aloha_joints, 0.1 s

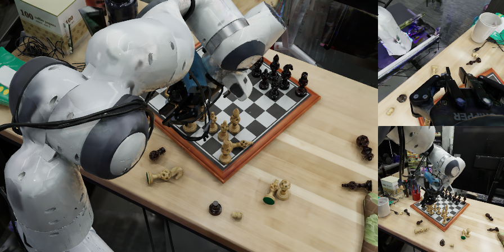R joints -19 0 7 -122 23 86 27, 391 32 165, -48 49 -73, 71 71 2, 28. Camera -239 -382 1156, 51 29 -81, 48 -88 -1
[-0.327, 0.008, 0.131, -2.121, 0.410, 1.493, 0.469, 0.31]

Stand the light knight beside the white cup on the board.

[-0.351, -0.047, 0.107, -2.301, 0.364, 1.644, 0.392, 0.31]
